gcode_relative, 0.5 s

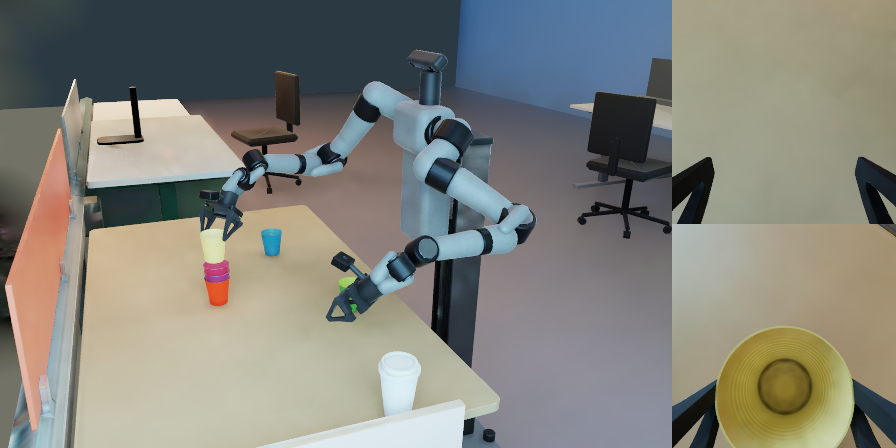R 646 -119 220, 46 45 -77, 71 -71 1, 76. L 410 340 171, 53 -53 -67, -71 -71 0, 89. Base. Camera 818 1576 863, -29 -89 -34, -95 31 0

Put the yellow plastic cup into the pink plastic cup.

T1 G91 G1 X-3.9 Y-2.1 Z-59.9 A0.3 B0.3 C0.1 S69.4
